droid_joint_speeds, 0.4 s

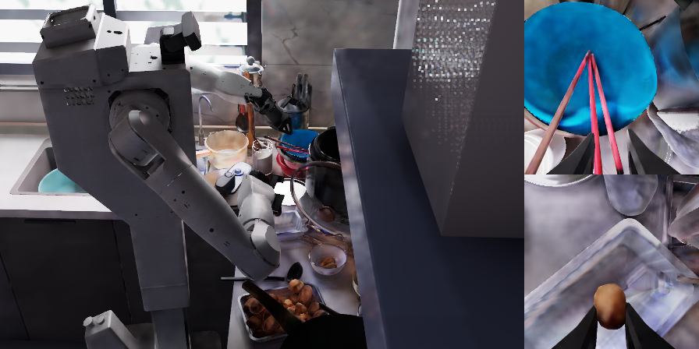R joints -45 -28 92 107 -77 -44 -46, 408 120 95, 39 33 -86, 79 -60 13, 21. L joints -11 72 -10 -117 113 19 -53, 500 442 236, 56 13 -82, 41 -90 13, 25. Camera 150 -1466 1356, 11 82 -56, 99 -13 0

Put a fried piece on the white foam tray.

[-0.04, 0.06, 0.07, -0.09, -0.01, 0.06, 0.03, 0.78, 0.00, 0.00, 0.00, 0.00, 0.00, 0.00, 0.00, 0.71]
